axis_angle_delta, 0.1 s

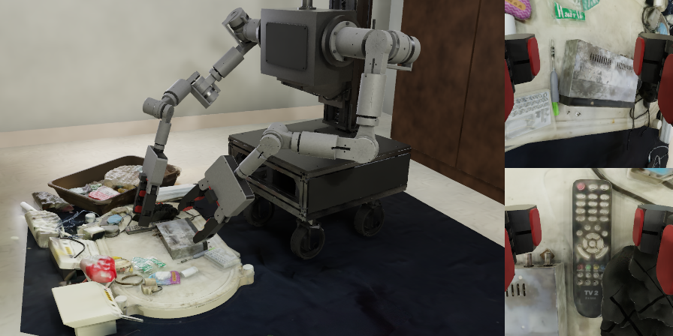R 622 -354 65, 30 -6 -95, -20 -98 0, 106. L 571 13 176, 32 -60 -73, -1 -78 63, 106. Base. Camera 1264 1441 953, -52 -78 -34, -83 55 0

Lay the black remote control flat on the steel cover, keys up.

right position: 0.4 0.0 -0.5; rotation: 0.05 -1.00 -0.01 0.2
left position: 0.0 0.0 0.0; rotation: -0.87 0.43 0.23 0.1
base: 0.0 0.0 0.0
